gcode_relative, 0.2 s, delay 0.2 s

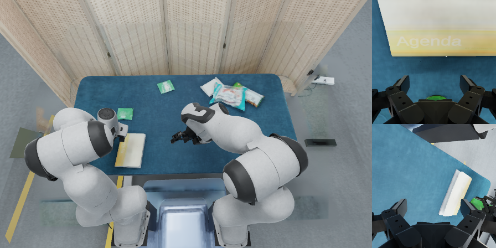R 343 16 152, -14 62 -78, -32 71 62, 85. L 380 397 57, 0 21 -98, -100 5 1, 80. Camera -106 -22 1211, 46 0 -89, 0 -100 0

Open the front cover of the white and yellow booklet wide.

T1 G91 G1 X-1.5 Y19.5 Z-13.4 A2.2 B1.8 C-3.9 S80.0
T2 G91 G1 X-0.3 Y0.5 Z-9.7 A0.0 B0.0 C0.0 S80.0
